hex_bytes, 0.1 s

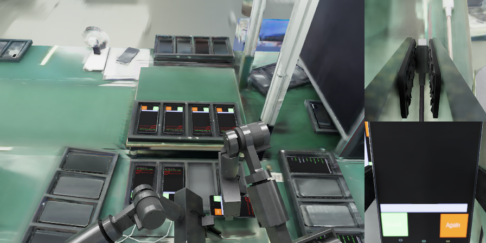R 171 854 477, 12 99 1, 1 1 -100, 74. L 134 898 399, 67 74 1, 1 0 -100, 9. Camera 914, 2 71 71, 100 -3 0

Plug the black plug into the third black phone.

8008008008008008005768077F67858037E6806FFF
